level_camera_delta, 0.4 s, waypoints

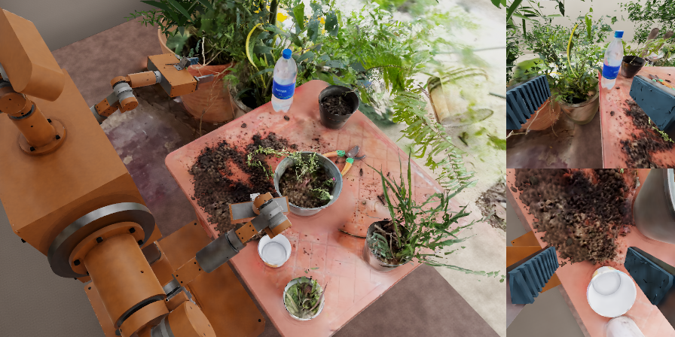R 13 1054 487, -4 95 31, 99 -1 16, 72. L -170 907 955, 76 34 56, 59 1 -81, 88. Camera 1189, 0 85 53, 100 0 0

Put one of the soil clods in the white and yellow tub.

R466531537499500501499 L500500500500500500500
